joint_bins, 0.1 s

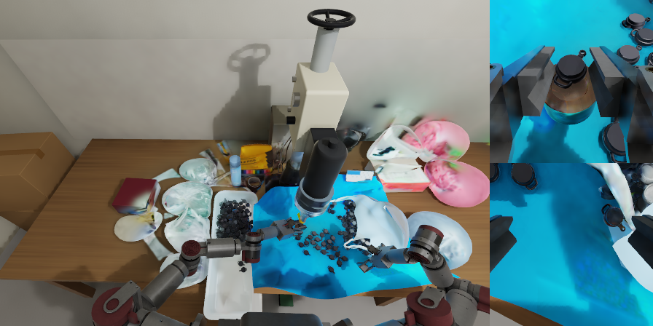R joints 136 -28 -87 -121 84 129 12, 321 -460 159, 30 3 -95, 61 -77 17, 82. L joints 18 104 4 -46 -35 24 -52, 490 -200 129, 43 -72 -54, -85 -52 1, 27. Camera -53 62 1222, 66 3 -75, 3 -100 -1

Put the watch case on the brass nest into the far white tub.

128 128 128 128 128 128 128 253 128 128 128 128 129 128 128 36
